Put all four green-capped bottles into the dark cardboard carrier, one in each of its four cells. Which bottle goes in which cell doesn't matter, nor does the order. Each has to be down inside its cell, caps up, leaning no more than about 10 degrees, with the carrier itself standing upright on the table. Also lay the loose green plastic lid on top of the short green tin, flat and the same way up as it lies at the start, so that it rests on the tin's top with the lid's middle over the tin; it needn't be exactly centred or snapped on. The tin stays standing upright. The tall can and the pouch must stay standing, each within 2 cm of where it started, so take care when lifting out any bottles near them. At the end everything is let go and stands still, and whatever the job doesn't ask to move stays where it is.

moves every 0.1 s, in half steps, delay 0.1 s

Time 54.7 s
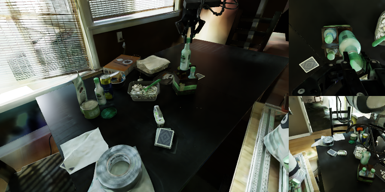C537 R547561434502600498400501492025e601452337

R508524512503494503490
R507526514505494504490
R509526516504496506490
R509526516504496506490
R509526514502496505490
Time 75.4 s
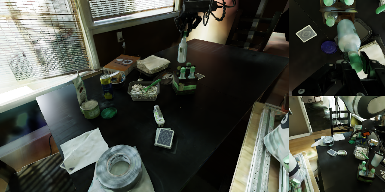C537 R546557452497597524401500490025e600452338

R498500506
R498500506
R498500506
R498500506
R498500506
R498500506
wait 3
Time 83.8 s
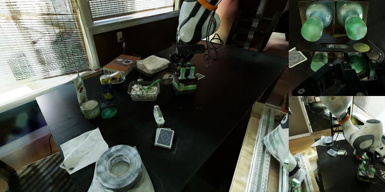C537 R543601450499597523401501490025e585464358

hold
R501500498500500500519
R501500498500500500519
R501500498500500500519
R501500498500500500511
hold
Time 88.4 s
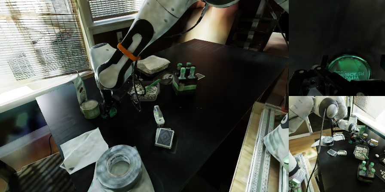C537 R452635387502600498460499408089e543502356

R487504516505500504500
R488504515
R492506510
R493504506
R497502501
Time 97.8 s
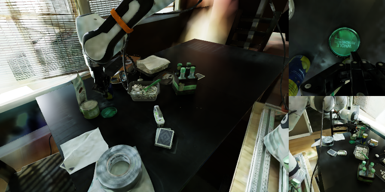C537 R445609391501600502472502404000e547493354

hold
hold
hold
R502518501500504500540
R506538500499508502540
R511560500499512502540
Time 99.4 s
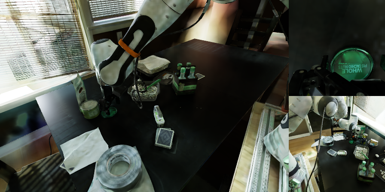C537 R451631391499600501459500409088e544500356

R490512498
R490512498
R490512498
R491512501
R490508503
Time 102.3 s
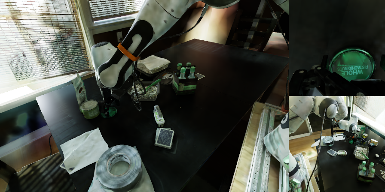C537 R450635390499600500458500409088e543503356

R488520504
R487520506
R487520506
R487522506
R487522506
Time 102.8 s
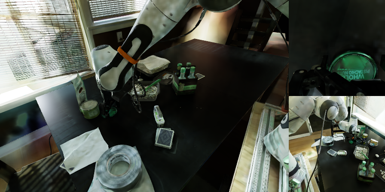C537 R450638390500600500458500409088e542505356

R485522505
R484522507
R484522507
R484524507
R484524507
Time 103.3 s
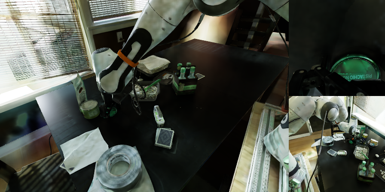C537 R451640390500600500458500409088e542507357

R484526507
R485532505
R488536504
R500500500500500500500
R500500500
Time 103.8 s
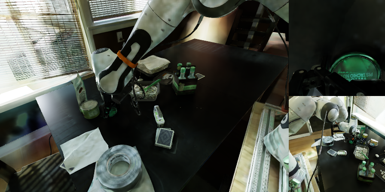C537 R450640391500600500458500409089e542508356

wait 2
R497504501500490500500
R495506502499482497500
R495504502499484497500
R493504502500492500500
R490502503
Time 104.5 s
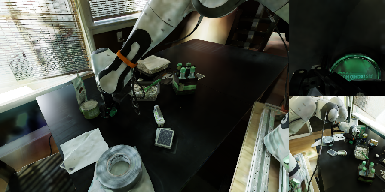C537 R450640391501600500462500408088e542508356

R490502503
R490502503
R490502503
R490502503
R491502501
R493502502
R494502500
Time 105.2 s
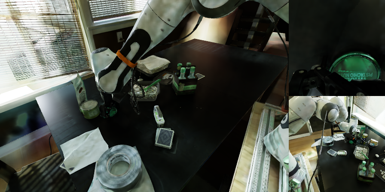C537 R450640391501600500463500407088e541508357

R496502499
hold
hold
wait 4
R502500501498500499494
R502500501498500499494
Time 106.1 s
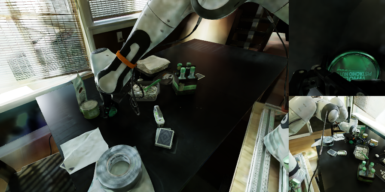C537 R449640391500600500463500407087e541509357

R503500499498500499460
R505504498498500499460
R503502497498500499460
R503502497500500500460
R503502497
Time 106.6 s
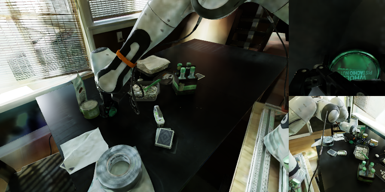C537 R449640391500600500463500407084e542508357

R503502497
R503502497
R503502497
R503502497
R503502497
R503502497
R503502497
R503502497
R503502497
R503502497
R503502497
R503502497
R515488495
R526472493
R533456492
R540440492
R530414495
R522396498
R513372499
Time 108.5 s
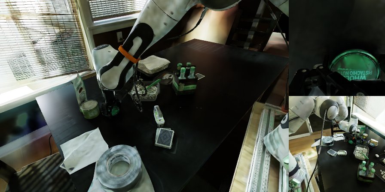C537 R453634390501600499464500407084e544502357

R512358498
R498352495500498500490
R483352493
R454370492497486501490
R427390495497476503490
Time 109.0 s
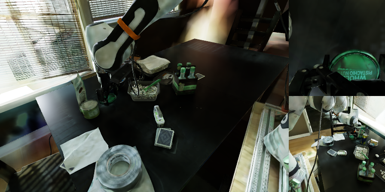C537 R451614391501600501466501406084e548492354

R410418499499472504490
R401440500499474504490
R411464503499480504490
R421478503499484504490
R442488505499490504490
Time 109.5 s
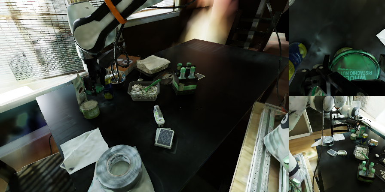C537 R438601390500600500482500402084e546494353

R459490505501494503490
R473490504
R480486503
R482484502
R484484502
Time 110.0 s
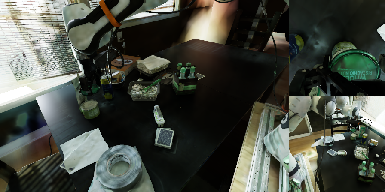C537 R434601390499600500484499401084e544498353

R487486501
R491492501
R497498503
R500502504
R503504503
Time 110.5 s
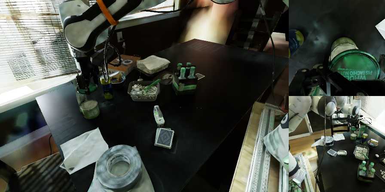C537 R432599390498600500484500401084e543499353

hold
hold
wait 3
R494518500
R489538500
R481564503
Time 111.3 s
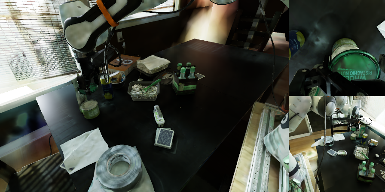C537 R433600390499600501484500401084e543500353

R474584505
R469588507
R466586510
R466568510
R468554511500500506490
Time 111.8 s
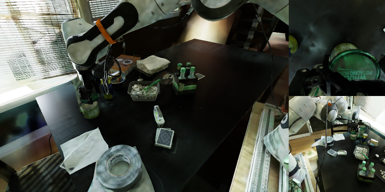C537 R431615390501600500484500401084e539511353

R470542512500500506490
R471538512500500506490
R477536510
R479536509
R483526506
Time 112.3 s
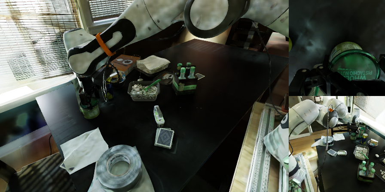C537 R428622391500600499485499401084e537519353

R487516506
R490508505
R493502506
R494500504
R496502505
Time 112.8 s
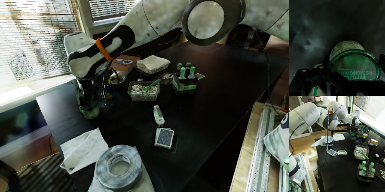C537 R427624391499600500485499401084e536523353

R499502504
R499502502
hold
hold
hold
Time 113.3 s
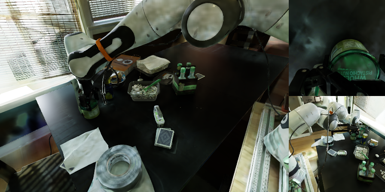C537 R426624392498600500484499401084e536524353

hold
hold
R502500501501500498514
R502500501501500498505
R500500500500500500505
hold
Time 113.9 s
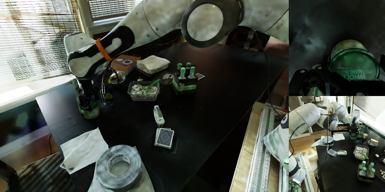C537 R426624392499600499484499401088e536524353

hold
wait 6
R507496498
R516492498
R523486496
R530480495
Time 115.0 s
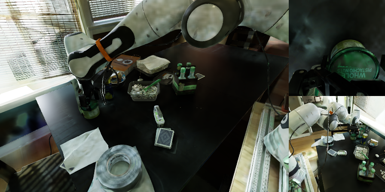C537 R427625391498600499485499401088e537523353

R536458495
R541438495
R543418493
R546406492
R552390488
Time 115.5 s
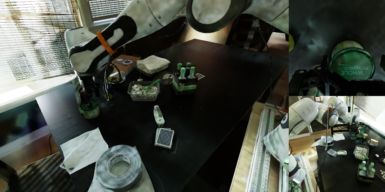C537 R429616392498600500485500401088e539513353

R555380485
R560370483
R565366478
R565374476
R566384474
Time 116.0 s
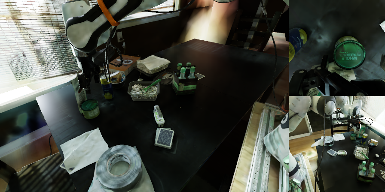C537 R433597392496600501484501401088e544498353

R559410476
R552434477
R543462478
R536482480
R529492481
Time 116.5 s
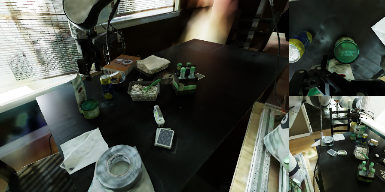C537 R438583391497600501484501401088e550487351

R526494484
R523492485
R520490487
R520490488
R514492493
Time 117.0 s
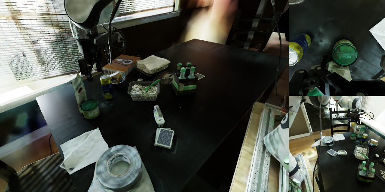C537 R440582390498600500484499401088e551485351

R510496495
R505500498
hold
R497504501
R495502502
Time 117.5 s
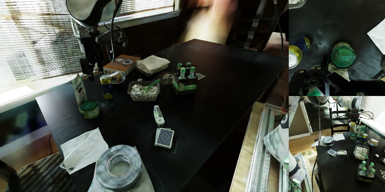C537 R442582389499600499484499401088e552483351

R494500504
R494500504
R494500504
R492500503
R492500503
R492500503
R493500502
R495502502
R495504502
R496504500
R496504500
R496504500
R497504501
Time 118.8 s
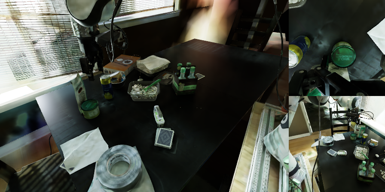C537 R441581389498600499484499401088e552483351

hold
hold
hold
hold
hold
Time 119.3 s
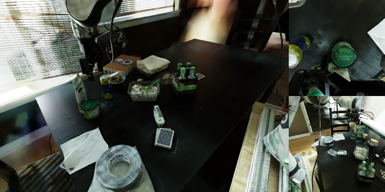C537 R441582389498600499484499401088e552484351

hold
hold
hold
hold
hold
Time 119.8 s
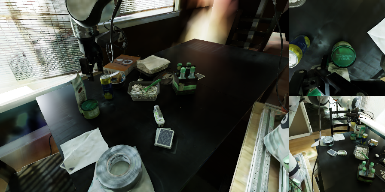C537 R441582389498600499484499401088e552484351

hold
hold
hold
hold
hold
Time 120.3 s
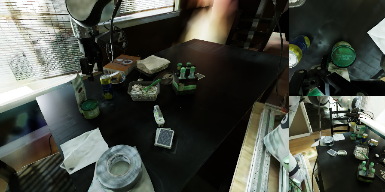C537 R441582389498600499484499401088e552484351

done
